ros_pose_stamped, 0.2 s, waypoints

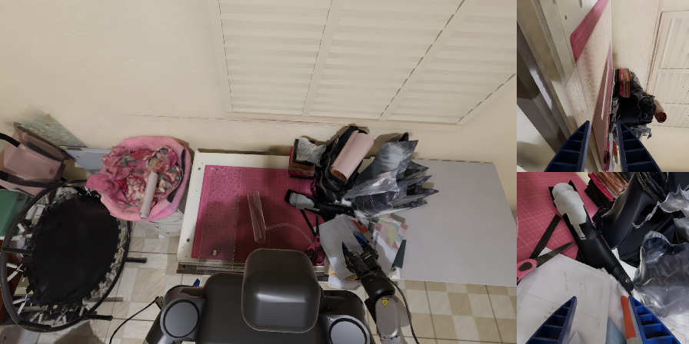R 252 -351 113, 84 24 -48, 50 -67 54, 52. L 66 252 49, 94 -32 -14, 13 -4 99, 27. Camera 53 21 1173, 42 1 -91, 5 -100 1
right_pose: {position: {x: 0.2525, y: -0.3505, z: 0.1131}, orientation: {x: 0.766, y: 0.392, z: 0.500, w: 0.098}}
right_gripper: {position: 0.0523}
left_pose: {position: {x: 0.0660, y: 0.2522, z: 0.0495}, orientation: {x: 0.614, y: 0.440, z: 0.380, w: 0.534}}
left_gripper: {position: 0.0272}

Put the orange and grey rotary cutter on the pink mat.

right_pose: {position: {x: 0.2646, y: -0.3645, z: 0.1134}, orientation: {x: 0.698, y: 0.553, z: 0.423, w: 0.166}}
right_gripper: {position: 0.0520}
left_pose: {position: {x: 0.0661, y: 0.2522, z: 0.0495}, orientation: {x: 0.614, y: 0.440, z: 0.380, w: 0.534}}
left_gripper: {position: 0.0279}
